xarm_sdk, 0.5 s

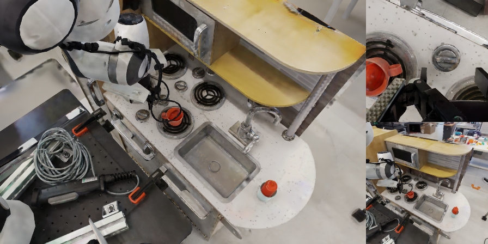R 489 148 77, -9 -4 -99, -47 88 1, 66. Camera 242 -355 897, 33 38 -87, 76 -65 0
arm.set_servo_cartesian([489.2, 147.6, 77.0, 179.3, -5.7, -152.1])
arm.set_gripper_position(640)

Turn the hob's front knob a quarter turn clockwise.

arm.set_servo_cartesian([484.9, 149.8, 40.5, 179.9, -7.3, -147.2])
arm.set_gripper_position(643)
